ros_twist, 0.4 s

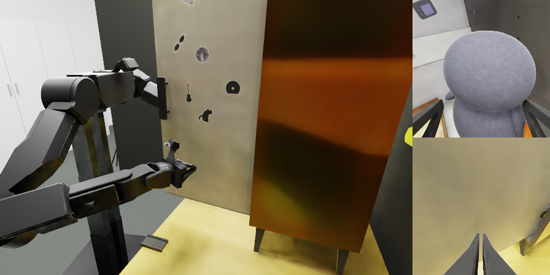R 476 -158 297, 65 74 -17, 75 -66 0, 4. L 768 -92 472, 74 -67 -2, -66 -73 -18, 99. Base. Camera 616 -818 653, -13 93 -34, 99 14 0

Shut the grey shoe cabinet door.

right_twist: {linear: {x: 0.000, y: 0.000, z: 0.000}, angular: {x: 0.00, y: 0.00, z: 0.00}}
right_gripper: {position: 0.004}
left_twist: {linear: {x: -0.086, y: 0.104, z: 0.001}, angular: {x: -0.01, y: -0.01, z: -0.02}}
left_gripper: {position: 0.100}
cmd_vel: {linear: {x: 0.000, y: 0.000}, angular: {z: 0.000}}
